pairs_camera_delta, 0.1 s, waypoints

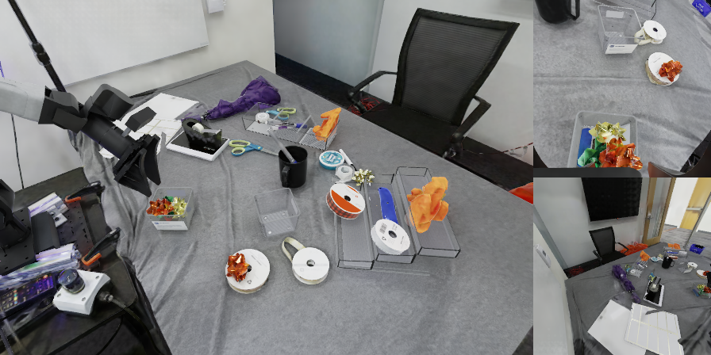R -282 22 729, 74 62 27, -3 43 -90, 58. Camera 623, -6 -74 -67

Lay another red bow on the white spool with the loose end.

position x=-16 y=+4 z=+0 rotation rx=-1.0 ry=+1.4 rz=+0.8 grip=-1
